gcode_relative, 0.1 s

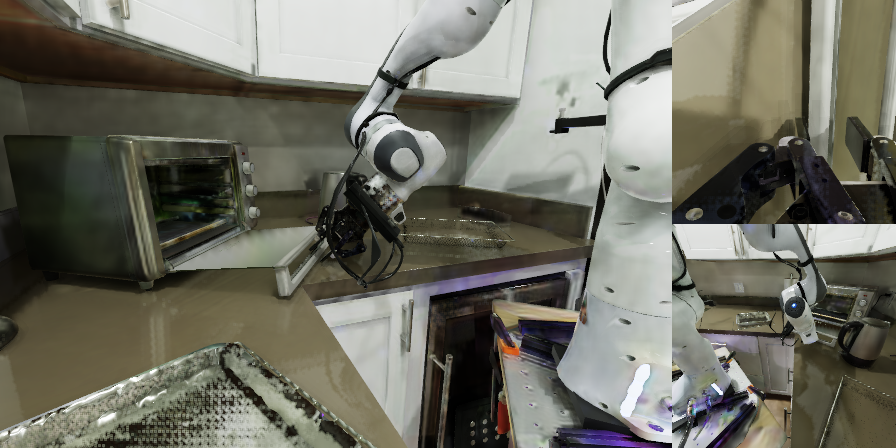R 523 -127 31, 68 20 -71, 70 13 71, 32. Camera 228 525 264, 35 -91 -23, -93 -37 1

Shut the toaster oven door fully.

G4 P0
